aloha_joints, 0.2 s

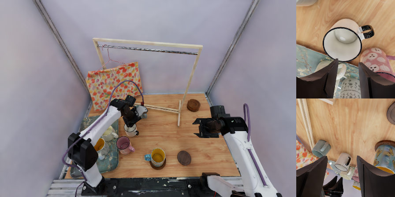R joints -1 68 76 -74 -3 91, 254 -265 242, 39 5 -92, -92 3 -39, 51. L joints -28 105 98 -66 6 34, 338 131 170, 20 -24 -95, -88 -47 -7, 36. Camera -55 1 873, 66 1 -75, -1 -100 -3
[-0.481, 1.837, 1.705, -1.146, 0.108, 0.602, 0.40, -0.017, 1.195, 1.320, -1.291, -0.054, 1.588, 0.57]

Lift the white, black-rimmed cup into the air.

[-0.396, 1.890, 1.759, -1.121, 0.186, 0.730, 0.40, -0.017, 1.195, 1.320, -1.291, -0.054, 1.588, 0.58]
